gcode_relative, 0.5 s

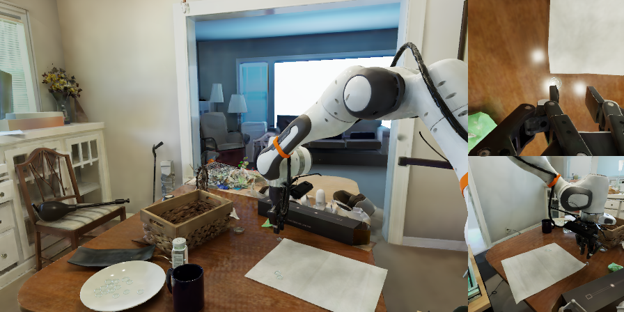R 532 -424 52, -2 2 -100, 11 99 1, 32. Camera 217 545 533, 45 -87 -20, -89 -46 -1

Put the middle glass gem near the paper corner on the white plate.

G91 G1 X-0.5 Y-0.7 Z-9.2 A0.0 B0.0 C0.0 S32.1
